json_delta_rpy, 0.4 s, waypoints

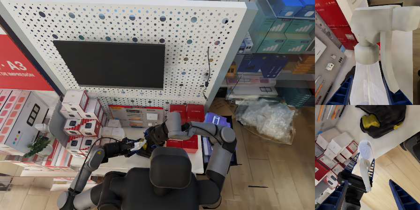R 280 81 346, 5 47 -88, -69 -62 -37, 70. L 290 159 221, 37 -79 -49, -93 -30 -22, 49. Camera -82 10 1336, 53 3 -85, 6 -100 0

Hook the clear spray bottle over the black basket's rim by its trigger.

{"right": {"position": {"x": 2.2, "y": 14.3, "z": -12.0}, "rotation": {"roll": -1.3, "pitch": -3.3, "yaw": 5.7}}, "left": {"position": {"x": -0.2, "y": -0.1, "z": -0.2}, "rotation": {"roll": 0.0, "pitch": -0.1, "yaw": 0.0}, "grip": 0.08}}
